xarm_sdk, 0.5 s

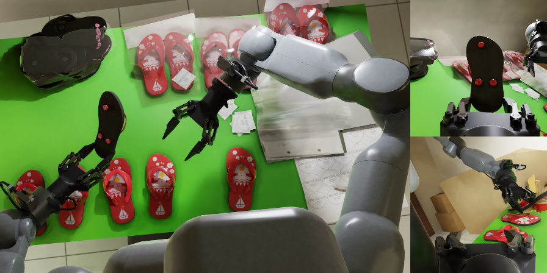R 292 52 154, -67 70 -23, 74 60 -30, 82. L 312 231 106, 65 -68 -33, -60 -73 33, 57. Camera 114 0 1339, 16 -2 -99, -10 -100 0
right.set_servo_cartesian([291.8, 52.0, 153.6, -127.7, -67.7, 79.2])
right.set_gripper_position(776)
left.set_servo_cartesian([312.0, 231.3, 106.4, 134.8, -61.9, 2.3])
left.set_gripper_position(540)

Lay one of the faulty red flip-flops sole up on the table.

right.set_servo_cartesian([273.6, 7.1, 137.1, -162.4, -58.4, 123.5])
right.set_gripper_position(781)
left.set_servo_cartesian([350.9, 250.2, 77.9, 165.7, -49.4, -22.2])
left.set_gripper_position(421)
